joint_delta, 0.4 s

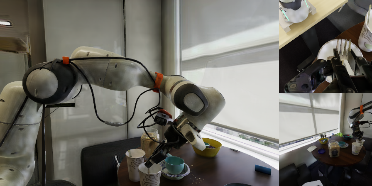R joints -10 15 -7 -94 14 67 24, 442 -64 132, -56 39 -73, 62 78 -6, 22. Camera 168 -555 424, 43 90 -6, 90 -43 -1

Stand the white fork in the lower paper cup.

R501477501456495527482478
